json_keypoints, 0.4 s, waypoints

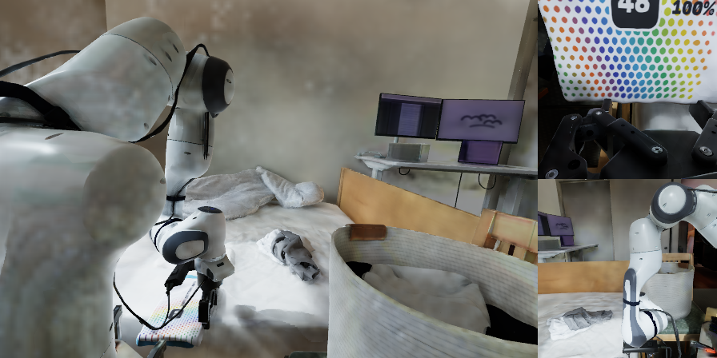R 367 121 10, 0 0 -100, 88 48 0, 89. Camera -73 -303 552, 86 48 -17, 49 -87 5
{"arm": {"points": [366.4, 121.0, 129.6, 319.2, 94.9, 9.4, 414.4, 147.2, 9.8]}}

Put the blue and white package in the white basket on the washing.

{"arm": {"points": [323.5, 178.8, 135.1, 272.4, 159.5, 15.3, 374.0, 197.8, 15.0]}}
